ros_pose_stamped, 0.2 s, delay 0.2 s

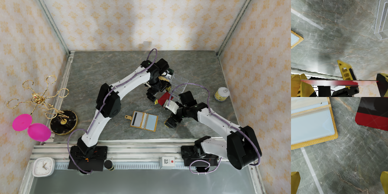R 199 -145 57, 21 50 -84, 89 -45 -4, 92. L 289 -104 124, -16 -40 -90, 69 -70 19, 84. Camera -189 15 960, 49 -2 -87, -1 -100 2
right_pose: {position: {x: 0.1987, y: -0.1451, z: 0.0574}, orientation: {x: -0.819, y: -0.499, z: -0.230, w: 0.167}}
right_gripper: {position: 0.0921}
left_pose: {position: {x: 0.2893, y: -0.1036, z: 0.1237}, orientation: {x: 0.910, y: 0.351, z: -0.148, w: 0.161}}
left_gripper: {position: 0.0843}

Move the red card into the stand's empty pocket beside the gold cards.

right_pose: {position: {x: 0.1880, y: -0.1185, z: 0.0547}, orientation: {x: -0.773, y: -0.540, z: -0.265, w: 0.202}}
right_gripper: {position: 0.0928}
left_pose: {position: {x: 0.3001, y: -0.1106, z: 0.1272}, orientation: {x: 0.966, y: 0.215, z: -0.022, w: 0.141}}
left_gripper: {position: 0.0735}
